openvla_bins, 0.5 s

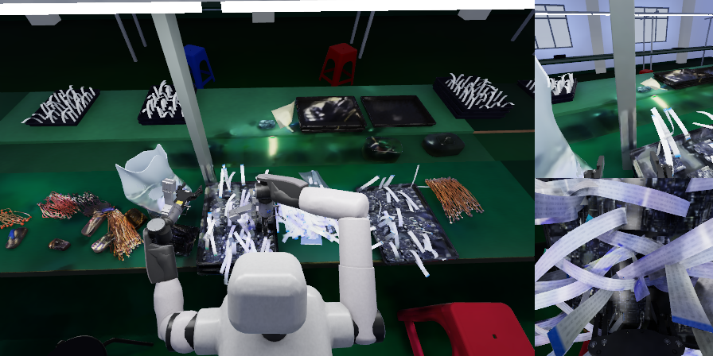R -10 242 1066, 1 77 64, -3 -64 77, 58. L -334 39 1097, 21 -58 79, 97 19 -12, 70. Camera 1077, 0 -63 -78

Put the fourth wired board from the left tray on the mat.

128 132 133 128 128 128 209 128 128 128 128 128 128 255
